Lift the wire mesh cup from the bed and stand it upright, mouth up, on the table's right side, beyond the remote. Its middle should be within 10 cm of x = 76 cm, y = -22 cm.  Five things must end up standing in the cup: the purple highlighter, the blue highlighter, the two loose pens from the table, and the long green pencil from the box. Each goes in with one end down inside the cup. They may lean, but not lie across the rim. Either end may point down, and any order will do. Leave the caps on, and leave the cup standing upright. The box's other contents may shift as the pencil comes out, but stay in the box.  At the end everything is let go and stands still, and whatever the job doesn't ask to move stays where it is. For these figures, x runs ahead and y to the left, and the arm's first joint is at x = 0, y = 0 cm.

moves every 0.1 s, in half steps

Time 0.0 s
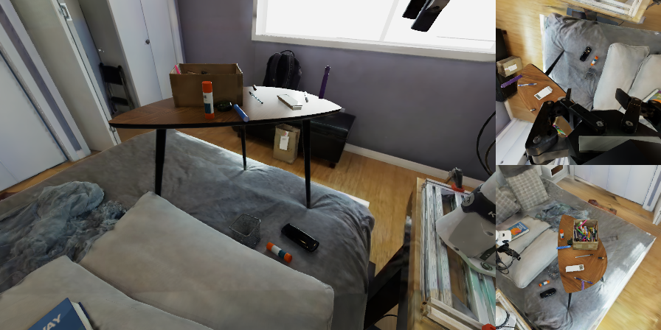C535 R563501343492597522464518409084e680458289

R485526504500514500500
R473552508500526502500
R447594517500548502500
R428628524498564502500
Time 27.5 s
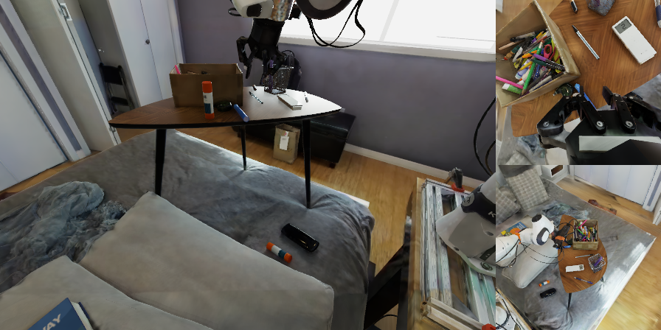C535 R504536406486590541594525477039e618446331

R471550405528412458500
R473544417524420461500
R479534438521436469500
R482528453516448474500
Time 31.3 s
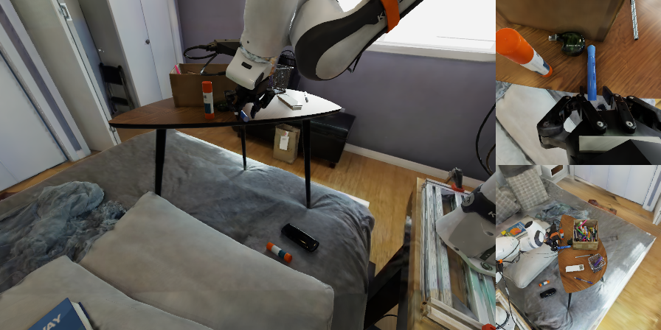C535 R498558392486588546595498532039e609449335

R495504507505502505461
R495500505505502505461
R495498505505504505464
R497500506505504505474
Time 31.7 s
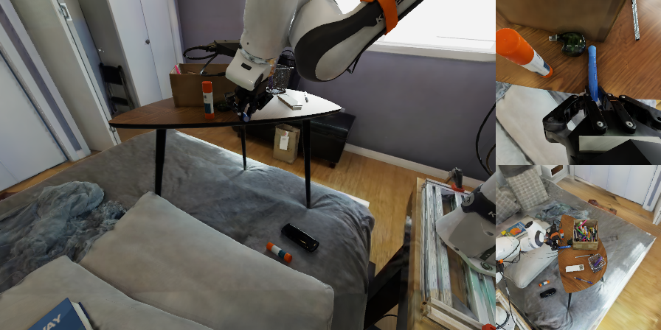C535 R498559393486588546595498532017e609449335

R497500504505504505483
R498500502503502505483
R498500500502502502483
hold
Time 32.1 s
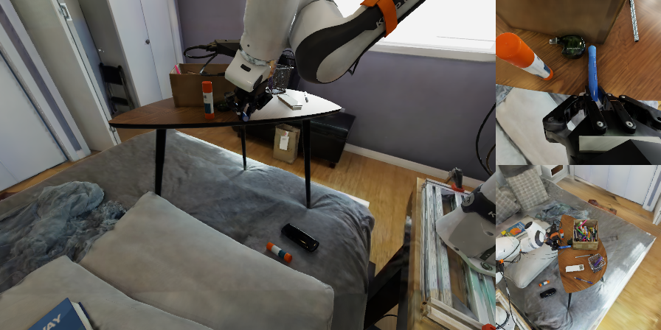C535 R497558393485587548595499531017e609450335

R503472494
R503442490
R506392489
R510348485
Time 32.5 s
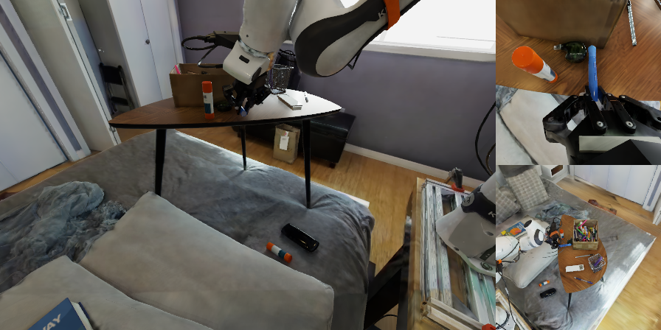C535 R496552394483586548595502530017e611448333

R519316493492512503490
R528302500483524508490
R534322515467544521490
R538350528453558532490
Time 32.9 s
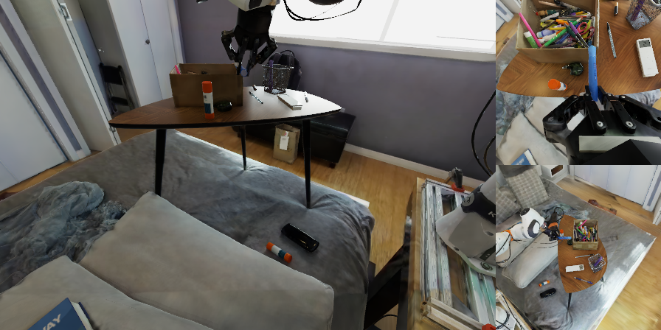C535 R497524395481588543598514513017e619445327

R537376540444568538490
R536390546439574542490
R533404553439580544490
R532410555437580546490
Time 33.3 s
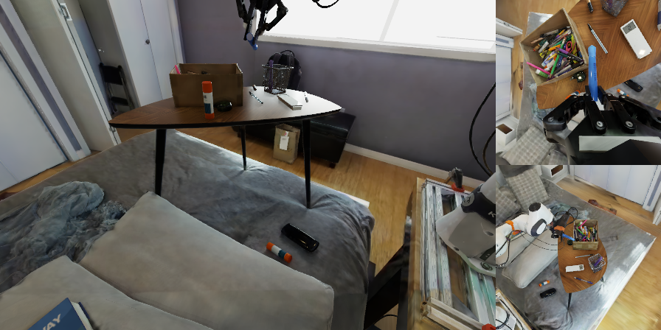C535 R501508406473592527588535469017e623444327

R536426570437580546490
R541438583437580547490
R547458606437578547490
R551476624437578547490
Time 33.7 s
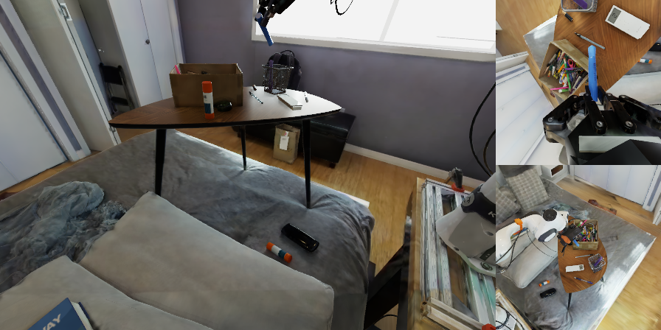C535 R509499422458590516554539425017e624444330

R550496643441572548490
R547510654443570546490
R541518662447566547490
R537518665451566547490
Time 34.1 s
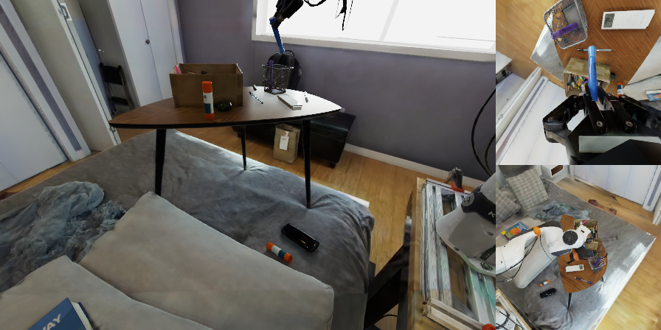C535 R521502447444582511513522403018e624446339

R528514654455560544490
R524510643460554541490
R514502617467544536490
R508496600473536533490
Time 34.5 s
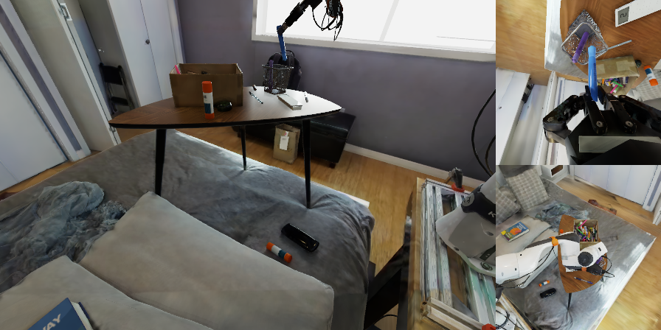C535 R528506468434574515481502402018e622450350

R495488562482522524490
R485482532490510517490
R480476511496502512490
R480474501499498510490
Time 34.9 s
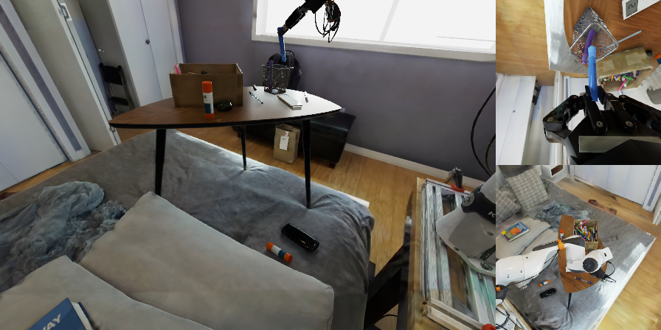C535 R530507474432572516473496404018e622452354

R480476497499498510490
R480480495499498508490
R484486496499496506490
R490492497
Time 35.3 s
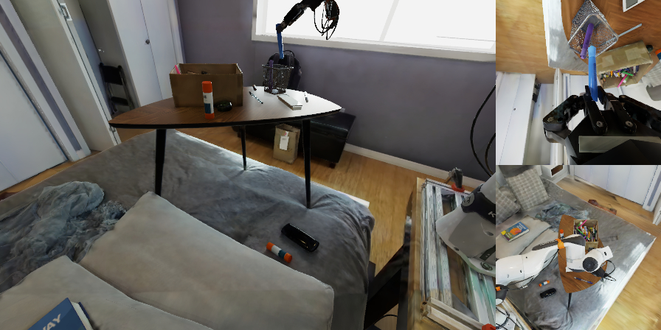C535 R527505474430570516473495404018e621452354

R496498497
hold
R502502498
R504500499
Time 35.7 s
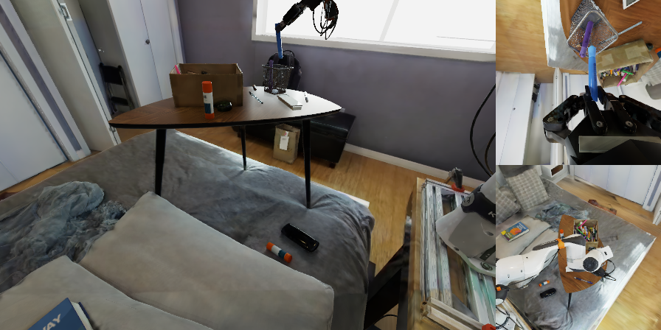C535 R527505474429569516473494404018e621452355

R503500496
hold
hold
hold
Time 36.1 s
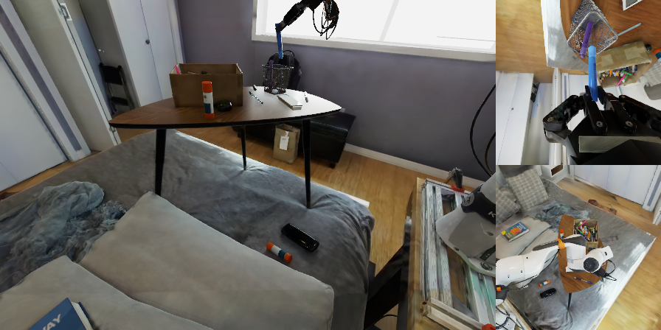C535 R527504474429569515474495403018e621453355

hold
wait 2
R504522501
R506546501
R508580501
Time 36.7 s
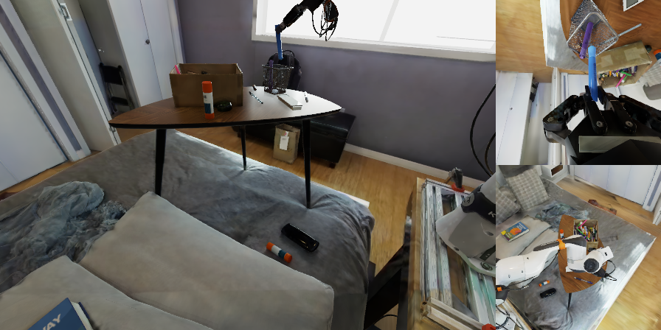C535 R527507474429569514476494403018e621453356

R512608500
R514618502
R514618502
R512598502502506498490
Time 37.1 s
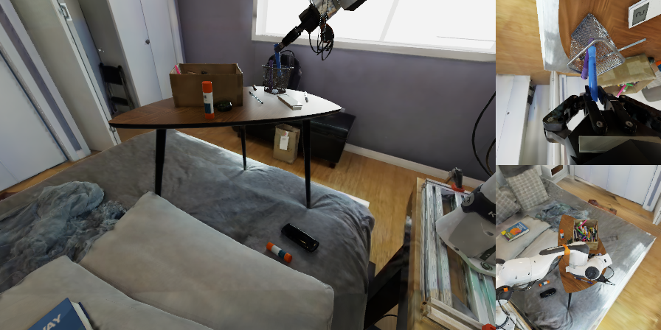C535 R528523474428569512477492403018e620455359

R512580502504506499490
R512558502504506499490
R512544500504506499490
R510528499504504499490
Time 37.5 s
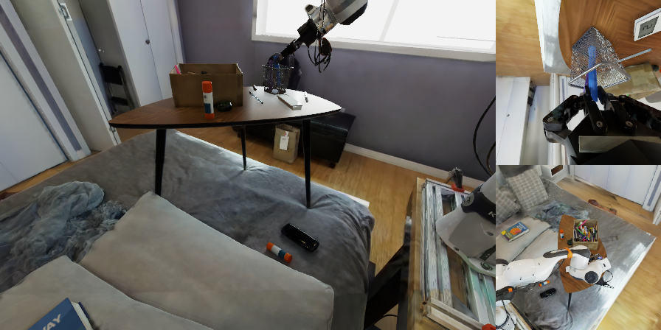C535 R529532474428568512477492403018e620456361

R508518499504504499490
R508510501505506497516
R508508501505506497516
R508508501505506497516
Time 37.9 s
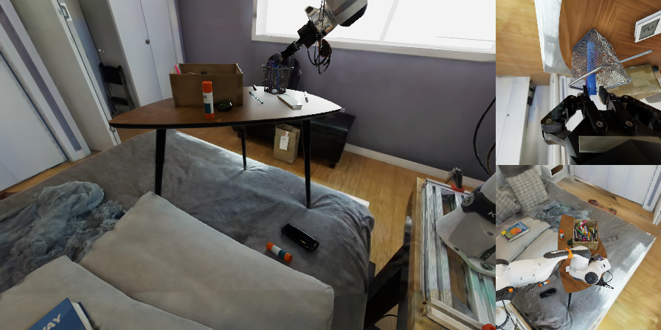C535 R529532474428568512476492403030e620456361

R508508499505506497508
R521484493505502497500
R533456484503498494500
R551434467510478483500
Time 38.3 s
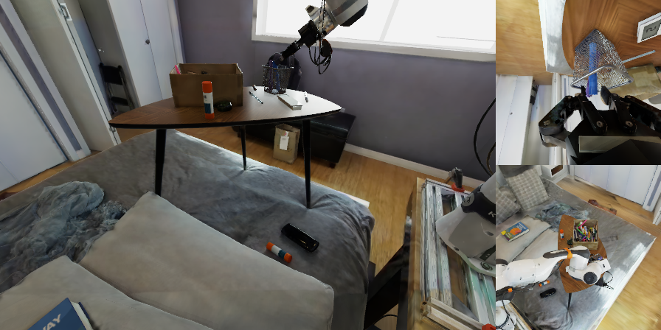C535 R530531475429569515476495403034e621455359

R568422447518458472500
R571440429524438459500
R568462421529426452500
R562488422530418448500
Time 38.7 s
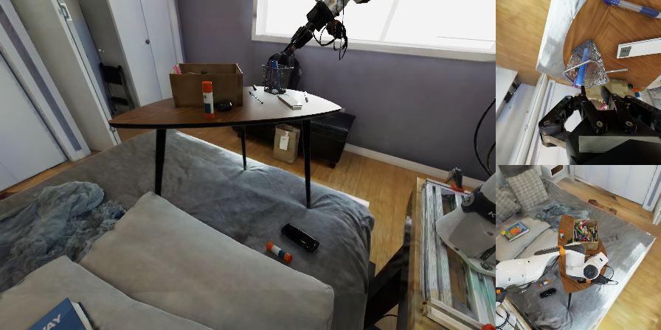C535 R538522466439579505506511401034e624451354

R555504425532416446500
R554520431532416446500
R552530433532414444500
R552544433532414444500
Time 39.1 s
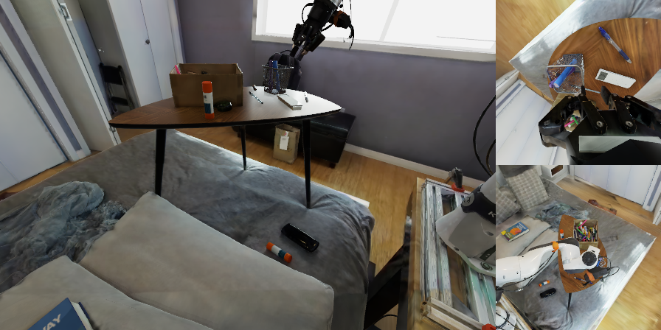C535 R544526456461592499551521416034e624450350

R554554431534416444500
R559566428534418444500
R561572426534420446500
R558568436533426452500
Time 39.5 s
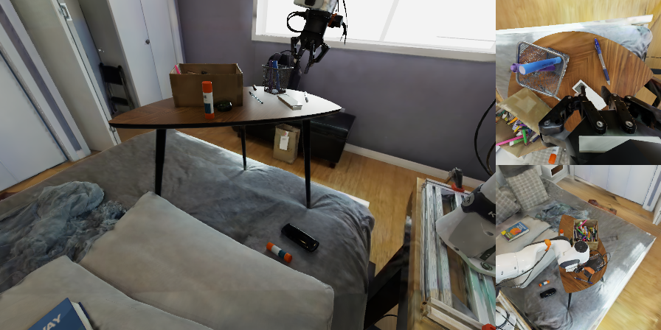C535 R550537446487599504585513449034e623448345

R555562443530434458500
R549548456527446466500
R545536466522456471500
R535516479517472482500
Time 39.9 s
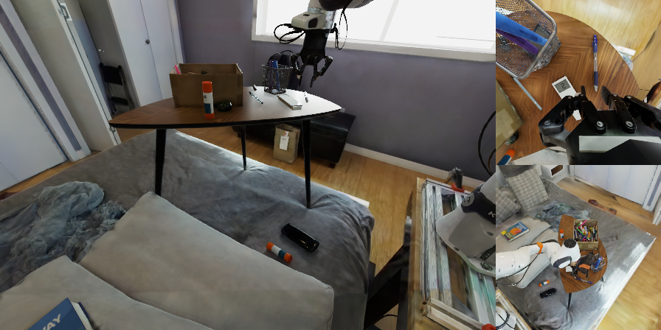C535 R554546439501599513597502477034e624446340

R528502490512486490500
R520492499509494493500
R518488505507498495500
R513488506507500497500
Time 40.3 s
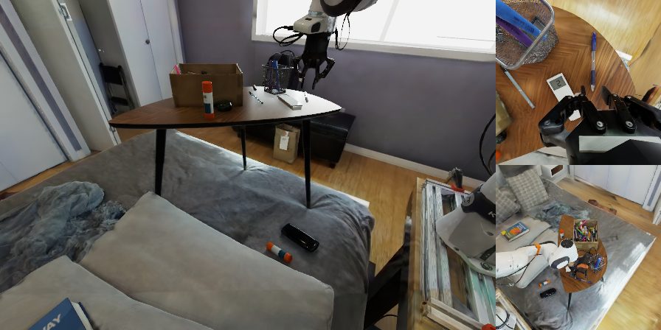C535 R556547438503599515598500481034e624445338

R513488506507500497500
R512490504
R510494501
R506496501
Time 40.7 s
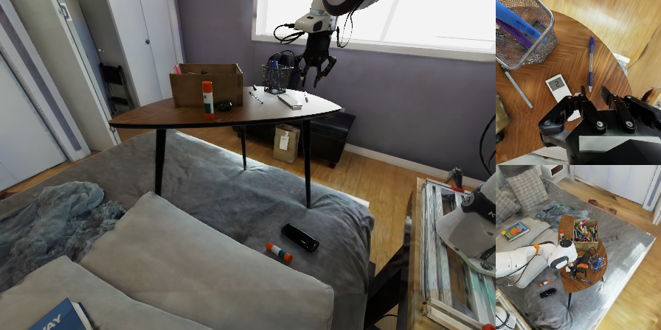C535 R557545438504598517598500482034e625445337

hold
hold
hold
hold
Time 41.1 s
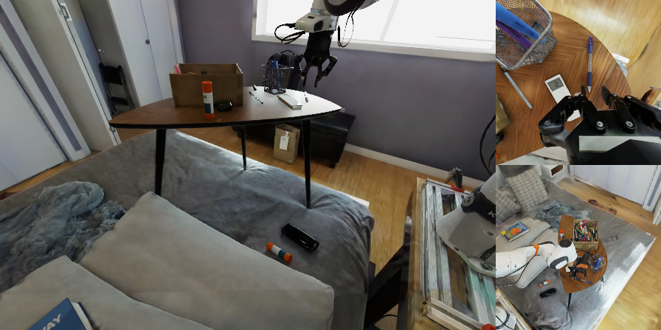C535 R557545438504598518598499482034e625445336

hold
hold
hold
hold
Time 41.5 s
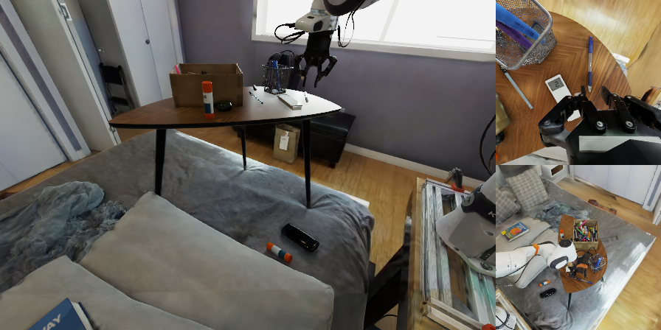C535 R557545438504598518598500481034e625445337

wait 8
R501520504
R505540509498496500500
R506558511
R506568511498494500500
R507562509498494500500
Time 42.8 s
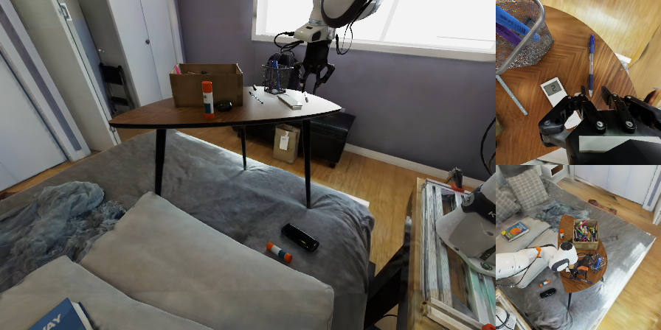C535 R558553440504598517598499481034e624446339

R505552507
R503538505
R503528505
R503518505
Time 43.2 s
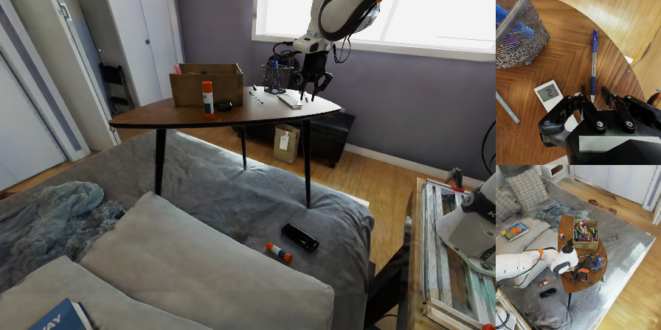C535 R558559440504598517598499482034e623447342

R503512505
R504510503
R504510503
R506508503500498500466
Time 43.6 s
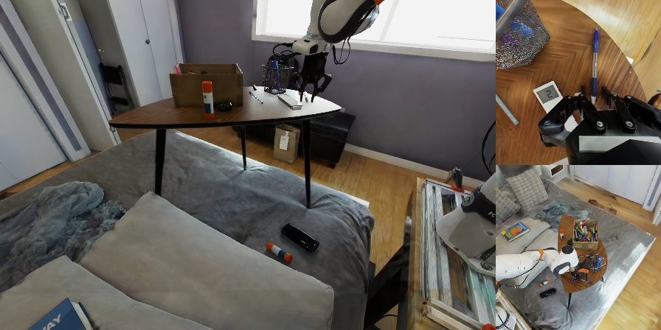C535 R558559440504598517598499483032e622447343

R506508501500498500466
R506510501500498500470
R506510499498498500480
R505510497498498500489
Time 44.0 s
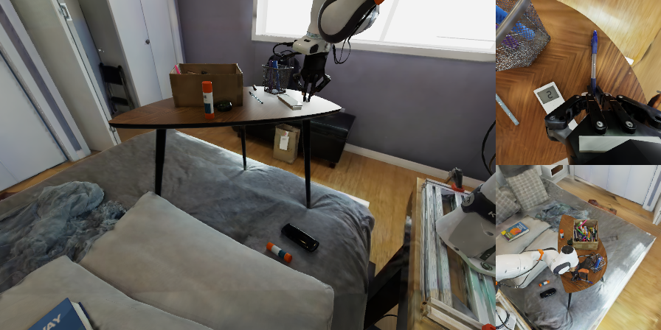C535 R558559441504598518598500483010e622447343

R505510497498498500490
R505510497498498500490
R505510497498498500490
R502482498
R502454498498500502490
R491406509491510509490
R479360519484522516490
R460326537470538528490
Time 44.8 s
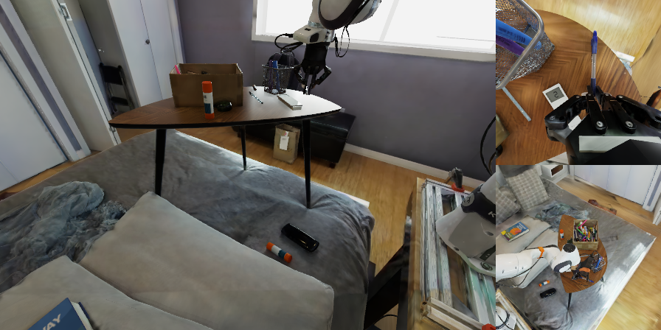C535 R557550443500599515597503476010e623447342

R442312552460550539490
R428314566453560546490
R418324577449564547490
R411348584446568551490
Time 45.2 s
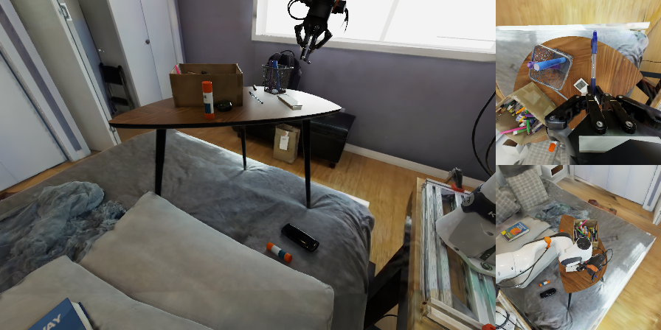C535 R550522451480598500582516445010e623449348

R407364586444568553490
R409388582442568554490
R412402576442568554490
R420422567444568555490
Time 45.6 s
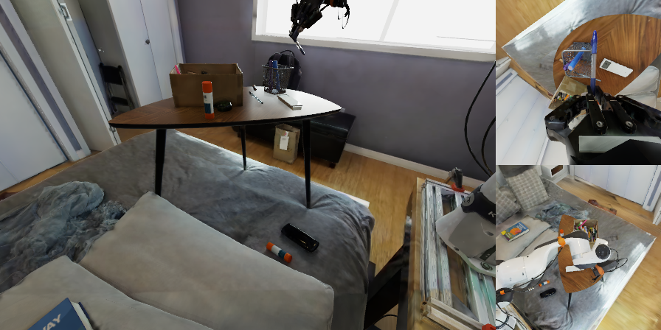C535 R539508464453587489550516415010e622457362

R425434560446566555490
R432452551446566555490
R435462547450568555490
R442474540454564552490
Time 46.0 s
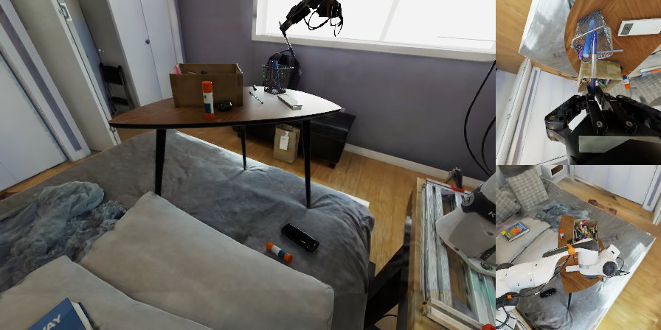C535 R530504474428569491513501401010e622461368

R451484529457558546490
R461486517464548539490
R469482508469540534490
R480476495480526523490
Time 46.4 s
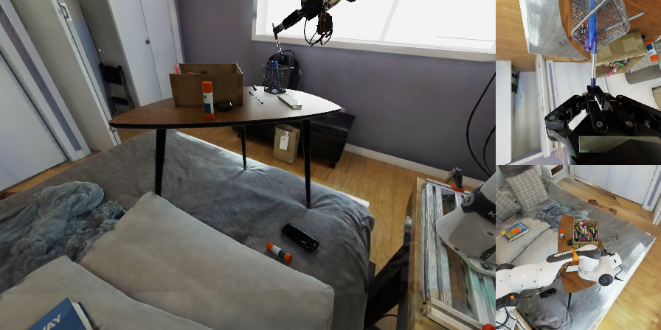C535 R525506480416554501489484402010e623461368

R490472486488514514490
R495466481495506509490
R497464479497502508490
R497464479499500508490
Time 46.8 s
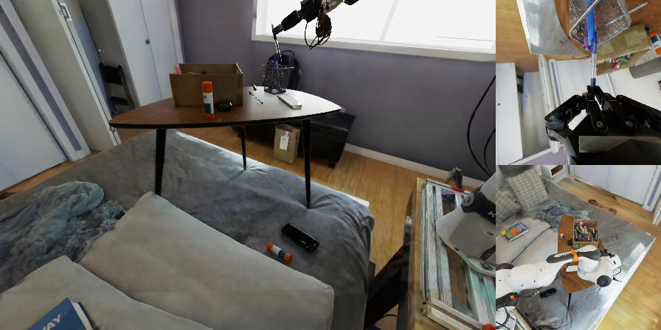C535 R524506480414552503485480403010e623460367

R495468481499500508490
R496474483499500506490
R498484488
R499492494
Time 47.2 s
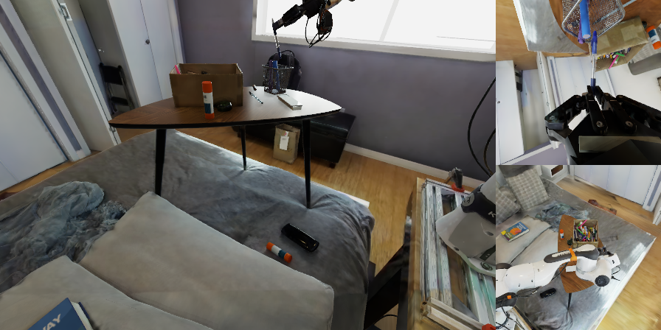C535 R524502478413549503486479403010e624458365

R500500498
hold
R499504504
hold
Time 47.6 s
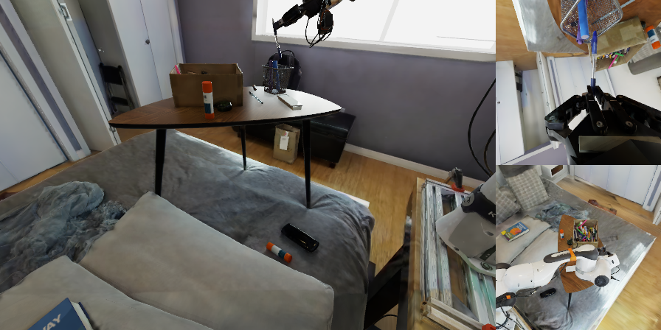C535 R524502478413549502485479403010e624458365

R497500504
R497500504
R497500504
R497500504
R497500504
R497500504
R497500504
R499500504
R499500504
R499500504
R499500504
R499500504
R506520503501500504490
R514542500501500508490
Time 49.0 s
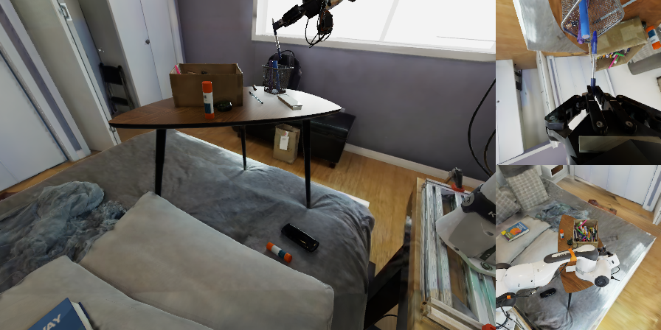C535 R524503478412548503486480403010e624458365

R525576497500500514490
R536602491500500516490
R538612485500502516490
R539608483500502514490
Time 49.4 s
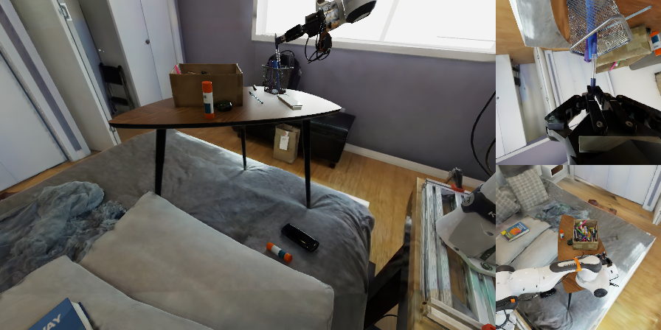C535 R528516479408540503488479403010e626460368

R529588480501502510490
R521570479
R513550480
R509538481
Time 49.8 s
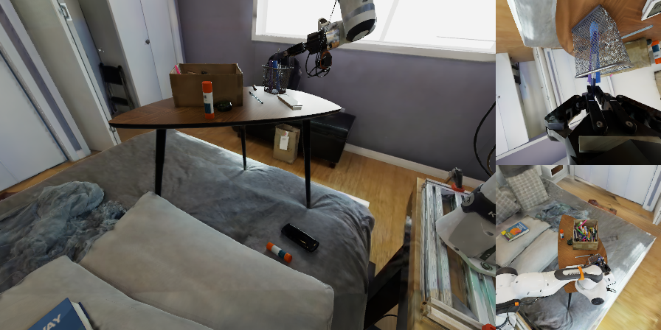C535 R531527478407536503488479403010e628461370

R504522484
R504512486
R504506488500500498516
R504504488500500498516
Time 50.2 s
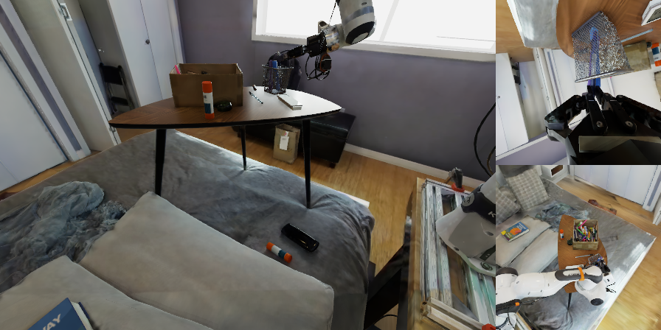C535 R532529478407536503488479403014e628461370

R504504488500500498516
R504504488500500498507
R522478487503498496500
R543454484507496495500
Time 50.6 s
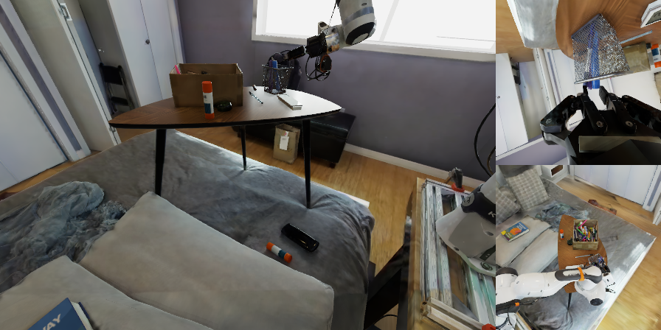C535 R532529478407536504488480403026e628460369

R539442467529486482500
R532442444549472469500
R505460422565460457500
R486478413576456448500
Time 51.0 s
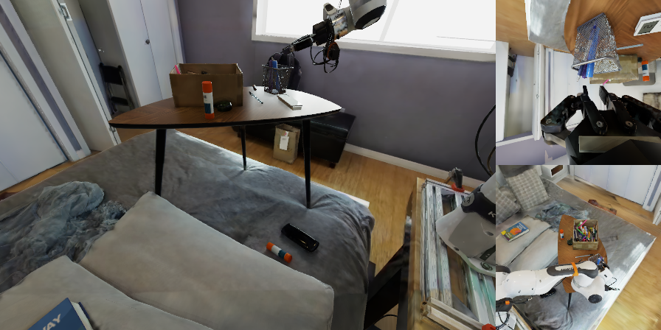C535 R535521473412547503499505400026e629455362

R472496413581454445500
R468506415585454443500
R469514417583452443500
R477518420583450441500
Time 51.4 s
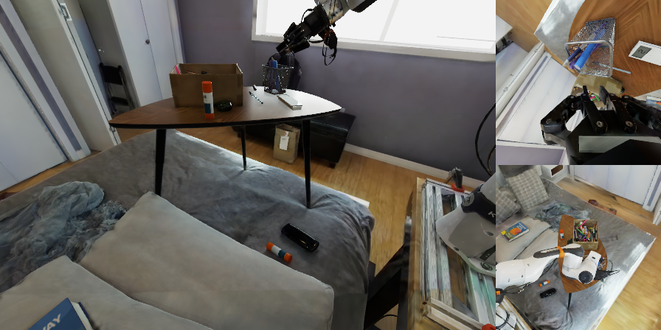C535 R528521461426567508529542414026e626450351

R481524422579446441500
R483528425577442440500
R482536427572440438500
R480542430570438437500
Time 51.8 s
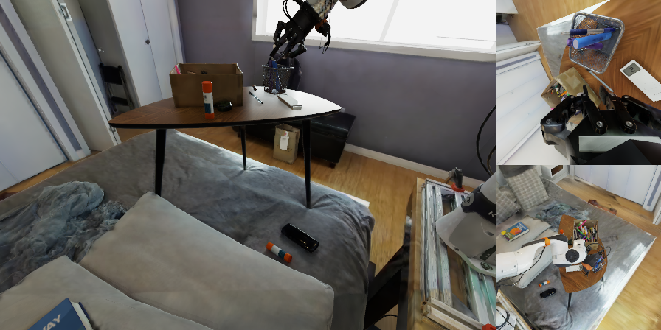C535 R523527450446582519566555449026e623447343

R479550432564436434500
R477556434560436434500
R477558438558438436500
R476558440553440437500
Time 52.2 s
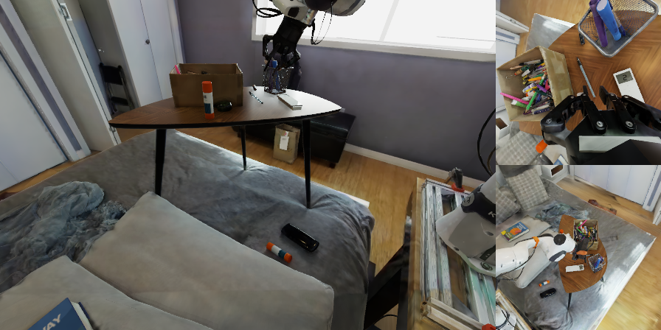C535 R519536438467589530593536494026e621447340

R477552448549448442500
R478548458544454448500
R482538473536466459500
R486534484529474466500
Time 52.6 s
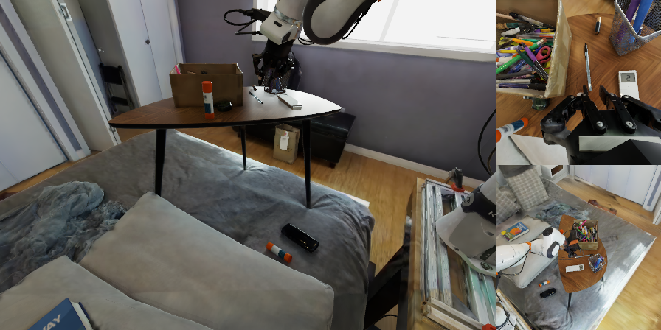C535 R514543429480588543596509526026e618447338

R496520501517488478500
R502508512510498487500
R507500519505506493500
R509496522505508495500
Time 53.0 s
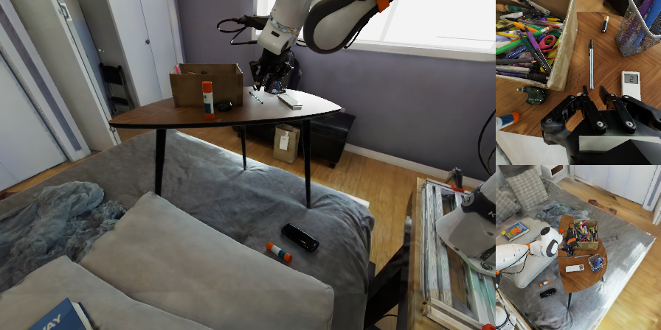C535 R513546427482587546594502533026e617447339

R507496519505508495500
R505496519505508497500
R502494516502508498500
R498494512502506498500
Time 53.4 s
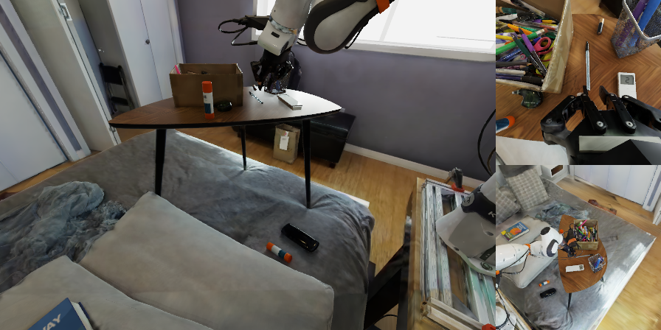C535 R515545429485587548595500531026e617448339

R495496507
R493500505
R496504501
R498504502
